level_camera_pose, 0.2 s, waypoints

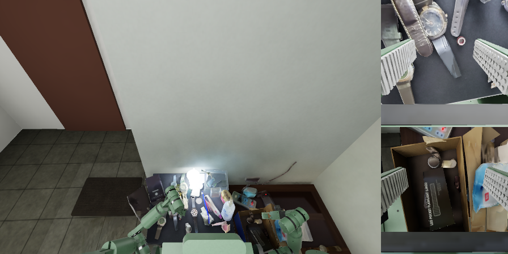R 505 1134 371, 1 96 29, 100 -1 -1, 85. L -76 1220 407, 3 100 -1, 97 -4 -26, 70. Camera 1280, 1 71 71, 100 -2 0
R626784343501596529600499499085 L481805352503600499597496474070

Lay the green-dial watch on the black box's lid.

L458808345501600500598499478070
